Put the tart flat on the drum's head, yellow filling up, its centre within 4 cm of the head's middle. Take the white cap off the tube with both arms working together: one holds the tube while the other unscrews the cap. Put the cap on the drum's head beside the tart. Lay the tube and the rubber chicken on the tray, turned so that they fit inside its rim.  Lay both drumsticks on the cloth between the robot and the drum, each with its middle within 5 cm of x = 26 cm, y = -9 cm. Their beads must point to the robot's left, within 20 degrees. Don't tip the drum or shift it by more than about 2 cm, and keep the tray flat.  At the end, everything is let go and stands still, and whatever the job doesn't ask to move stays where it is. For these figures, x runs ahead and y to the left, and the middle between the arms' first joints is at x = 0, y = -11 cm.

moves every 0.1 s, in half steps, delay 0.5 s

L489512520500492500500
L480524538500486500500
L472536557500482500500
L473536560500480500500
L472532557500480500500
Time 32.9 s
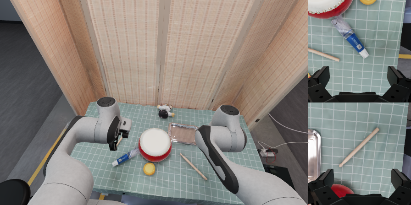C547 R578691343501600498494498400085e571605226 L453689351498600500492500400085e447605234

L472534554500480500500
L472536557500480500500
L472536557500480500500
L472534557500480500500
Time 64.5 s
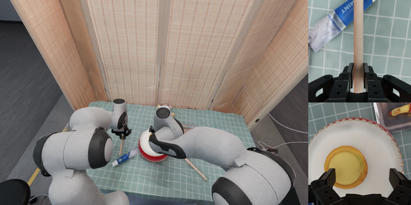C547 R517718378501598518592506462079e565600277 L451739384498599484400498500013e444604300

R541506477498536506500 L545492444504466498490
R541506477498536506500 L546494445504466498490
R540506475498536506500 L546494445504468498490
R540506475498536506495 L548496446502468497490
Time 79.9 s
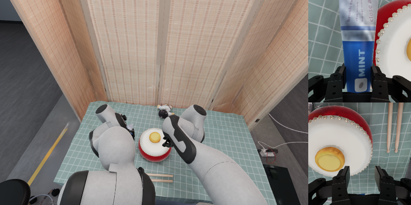C547 R521697359460592502483495402039e557601245 L468719371536593498591465523032e475602272

R509452550496502512500 L534474527484468488490
R509454553497502513500 L537474527483470489490
R508456557497502513500 L537476527482470488490e469494519
R502458555497502513500 L536474529482470488490e465494521
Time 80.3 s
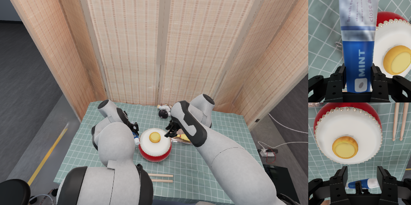C547 R524687370452588503481493402045e560599253 L476714376543590498580463547032e474602274

R497460559496502512500 L535476530480470487490
R496464563497504513500 L536476529480470489490
R482488552496504512506 L539476528479472488490
R468510541496502512506 L536474529479472488490
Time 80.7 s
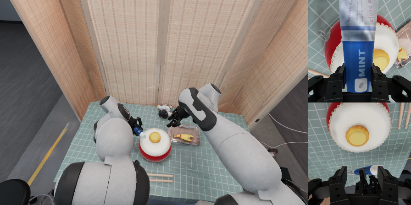C547 R527677381445583503480490403047e564598262 L483709381551586498563464569032e471601276

R472516519498500506500 L536474529479472488490
R487506510 L533476529479472488490
R500494500 L522486517488484493490
L518488516489486494490
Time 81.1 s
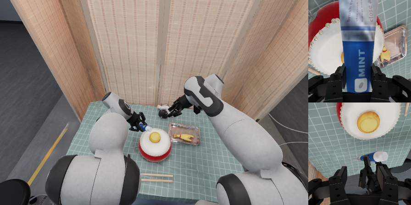C547 R527670393438578503479487403047e568599272 L491704386558581497543472586032e465600280

L516488515485484496490
L525484520485484493490
L512490514491490495490
L504494511495492496490
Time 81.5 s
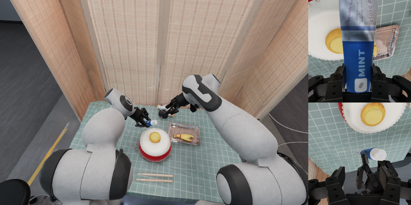C547 R523671397435576503479485403053e570599278 L498699391564576497524483595032e460600284

L508494509492492497490
L515492510492492497490
L511494512492492497490
L507494511492492497490
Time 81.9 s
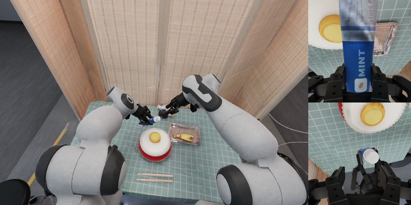C547 R523671396435576502479485403053e570599277 L502696394568574497514491599032e455600287

L513492510492492497490
L507494508497496498490
L502500504
hold
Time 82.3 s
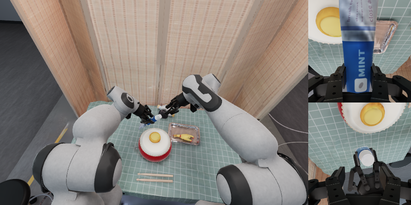C547 R523671396435576502479485403053e570599277 L504695395569572497508496600032e452600288

hold
hold
hold
hold
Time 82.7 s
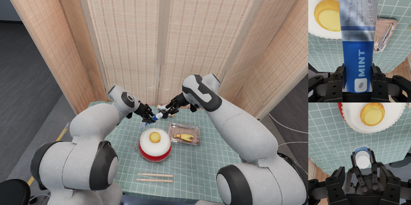C547 R523671396435576502479485403053e570599277 L505694397570571497504500600032e450600289

hold
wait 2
R490514500
R480528499502502501500
R470542499
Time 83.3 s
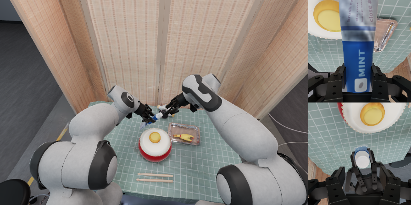C547 R523671396435576502479485403053e570599278 L505694397571571497504500600032e449601290

R466546498
R466540501
R469538504
R478530503
R482524501
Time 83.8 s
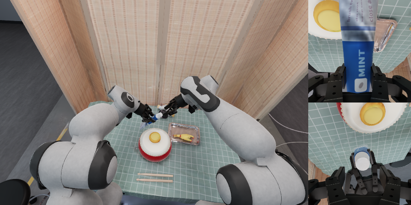C547 R521675396435576503478485404053e570600278 L505694397571571497504500600032e449601290

R490512500
R496506499
R500502500500500500460
R500502500500500500460
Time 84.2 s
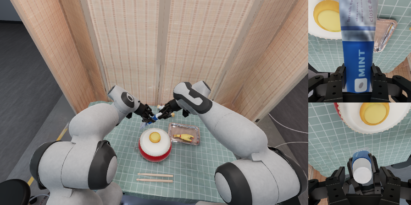C547 R514683396435576503478485404053e570600281 L505694397571571497504500600032e449601290

R500502500500500500460
R500502500500500500461
R500500500500500500470
R500500500500500500470
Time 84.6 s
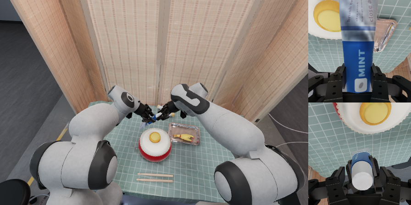C547 R512685396435576503478485404051e570600282 L505694397571571497504500600032e449601290

R500500500500500500470
hold
R500500500531464499490
R500500500560432499490
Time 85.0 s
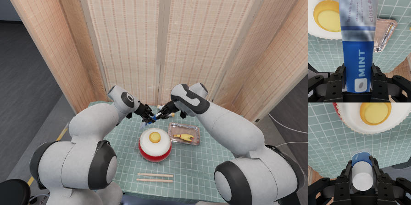C547 R512685396435576503478485404030e570600282 L505694397571571497504500600032e449601290

R500502500544450499490
R500500500545448498490
R503500500559430496490
R502500501541454499490
R503500500544450499490
R503498500561432497490
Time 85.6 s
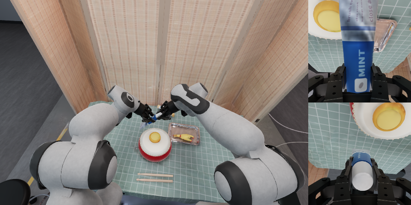C547 R512685397434575503505509401030e570600282 L505694397571571497504500600032e449601290

R503498500542452498490
R503498500542450498490
R503498500559432496490
R502500501541452499490
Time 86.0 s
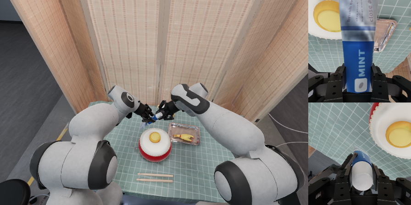C547 R512685397434575503543541419030e570600282 L505694397571571497504500600032e449601290

R500502500544450499490
R500502500561432497490
R497502500542452498490 L503496500
R499502502544450499490
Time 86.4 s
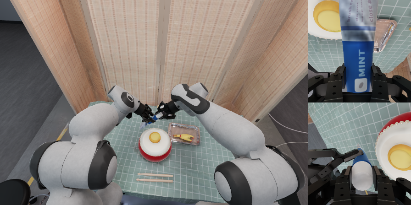C547 R512685397435576503570562465030e570600282 L505694397571571498504500600032e449601290

R497502500559430496490
R497502500542450498490
R497502500544450499490
R497502500560432499490
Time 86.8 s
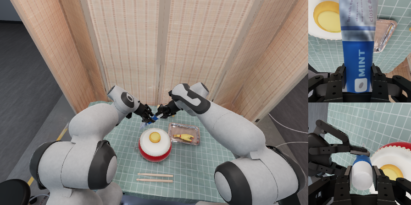C547 R513684397434575503574564519030e570600282 L505694397571571498504500600032e449601290

R497502500543450501490
R504496498524472499490
R508490499522474497490
R516480500524472499490
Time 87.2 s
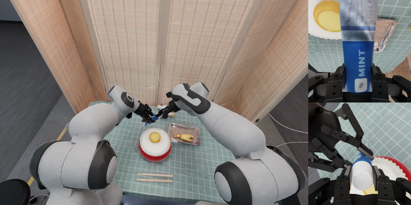C547 R513684397435576503558548566030e570600282 L505694397571571497504500600032e449601290

R523474500523472500490 L494506501
R518480499513484500490 L494506501
R507492498 L494504501
R497502498 L496500502
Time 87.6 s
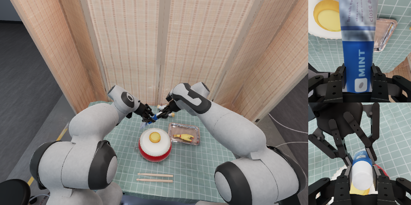C547 R513683396434575503532524592030e570600281 L506694397571571497504500600032e449601290

hold
hold
hold
hold
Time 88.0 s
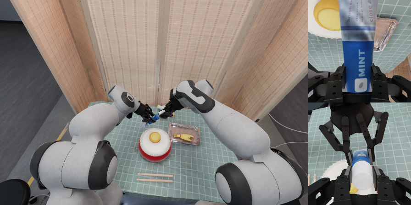C547 R517679397434575502518512598030e570600280 L506694397571571497504500600032e449601290

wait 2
R514502486497504490490 L479512501500500513490
R528504471496506482490 L460524502499500527490
R525524456494506475490 L446530503501498537490
R510544452494508475490 L448528502501498537490
R502562458494508475490 L446530501500498538490
R503558461495508473490 L446532501500500538490
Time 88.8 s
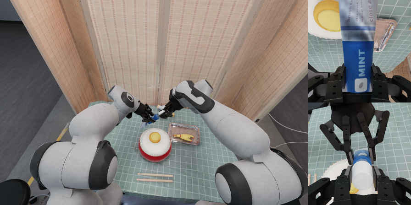C547 R517680396435576502519513597030e569600279 L505694397570572497504500600032e450601289

R501554460494508475490 L446532503501500537490
R499556463495510473490 L448532502501500537490
R499562466497510475490 L448532502501500537490
R499560466497510475490 L448530505501500537490
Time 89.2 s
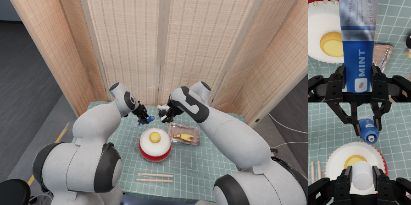C547 R521686388449586502526513596030e566599272 L494700397550587498504500600032e452600288

R499560469497508475490 L451530504503500535490
R499560469497508472490 L453528504502498532490
R497562475498510473490 L475516503502498520490
R498560480499510476490 L494506501501500506490
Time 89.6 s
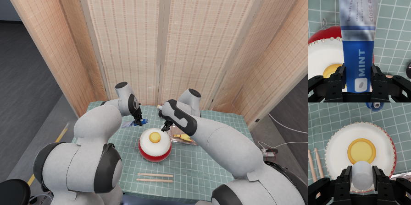C547 R521698380466594501534511593030e563599269 L482706398525597499504500600032e452600288

R500540490498506486490
R501532496499504492490
R503528500499504492490
R501534496500502490490
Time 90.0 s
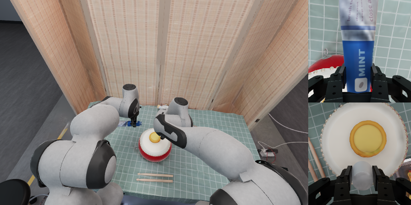C547 R520710373484599500541506591030e562599269 L472712398501600500504500600032e448601291

R497530498501502493490
R503516500
R500512500
R500514500
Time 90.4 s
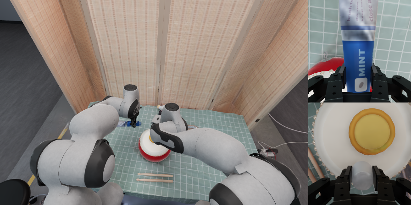C547 R520718371495600500546503589030e562599274 L472712398500600500504500600032e447601291

R500518500
R500518500
R500514500
R500508500
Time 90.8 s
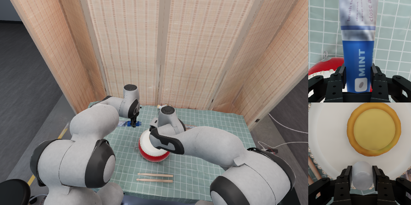C547 R520723370499600500547500588030e564600278 L472712398500600500504500600032e447601291

R501506498
R500504500498500499518
R500506500498500499518
R500504500498500499518
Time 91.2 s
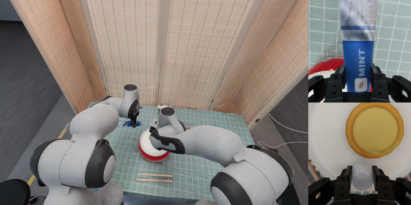C547 R520726370499600500547501588030e565600280 L472712398500600500504500600032e448601291

R500502500500500500511
hold
hold
hold
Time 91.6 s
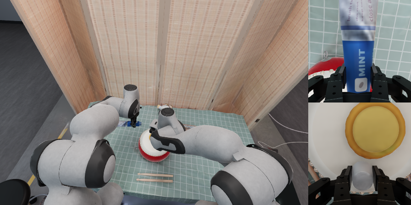C547 R520727370500600500547500588033e565600281 L472712398500600500504500600032e448601291

R501476498 L518498506500516500490
R501452498 L535498510500532500490
R512430497 L548498513500538500490
R521430496 L543498514497538500490
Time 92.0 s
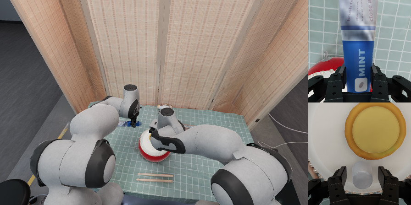C547 R520727370500600499547501588048e565601281 L472712398500600500504500600032e447601291

R544454496499500502507 L540498514499538502490
R558472498499500502507 L543498516500538500490
R568490495499500502509 L543500514500538500490
R568492495 L543500514500538500490
R566492494500498500507 L542500515499538502490
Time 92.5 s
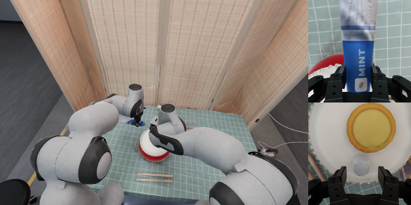C547 R522717370500600500547500588048e562599273 L479712400500600500526500596032e444602295

R566494494 L540500517500536500490
R565498495499500502507 L542500515499536502490
R567498497 L542502515500538500490
R568498498499498502507 L543502514499538502490
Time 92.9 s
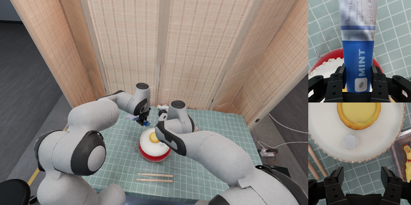C547 R534712370500600500548500588057e560599265 L488712402500600500553500585032e439605301

R568498495 L543504516500538500490e507520533
R566502494500500500507 L540504517500538500490e510520533
R567502497 L542504515500538500490
R568502498500498500507 L542506515499536502490
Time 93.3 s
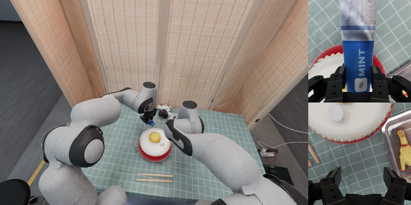C547 R548711369500600500548500588065e560599261 L497712404500600500574500567032e437609308

R568502498 L541508519499536502490
R568504498500500500507 L542508518500538500490
R567506497 L540506517500538500490
R561506497502498501506 L539508515500538500490
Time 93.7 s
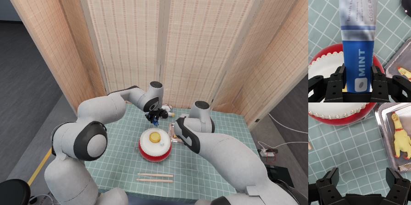C547 R562711369500600499548501588072e561599260 L507713406500600500591500543032e438613315

R560506499 L542510518500538500490
R533504500e518498506 L543512516500536500490e525526530
R509502502 L540512517500536500490e527526527
R492500504 L540510517500538500490
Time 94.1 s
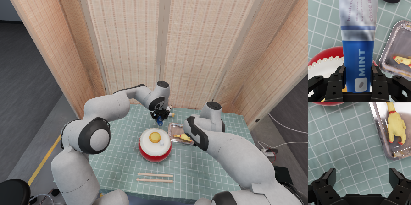C547 R576711368500600499548501588080e562598261 L516714409500600500599500515032e440619322

L542514515499538502490
L538518517499536502490
L540518517500536500490
L538516517500538500490
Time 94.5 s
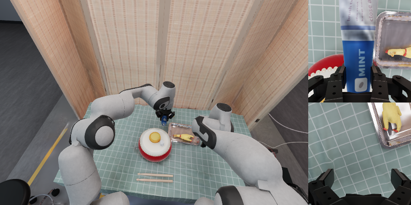C547 R586712367500600500547500588085e564598262 L525717411500600500599500487032e443624328

L535520517502538501490
L536524516500538500490
L539526515500536500490
L533526516500536500490e536532516
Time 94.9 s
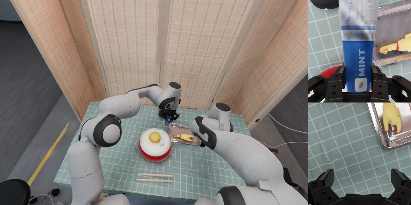C547 R585712368500600500547500588085e565598262 L534720413500600499591500459032e448630333

L533528516502538501490e536530513
L533530513500538500490
L530534514500536500490
L523538516500536500490
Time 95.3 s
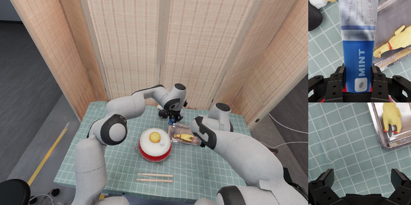C547 R585712368500600500547500588085e565598262 L542724415500600500576500435032e453637337

L523536513500536500490
L524538511500536500490
L520542511499538502490
L515546510499538502490
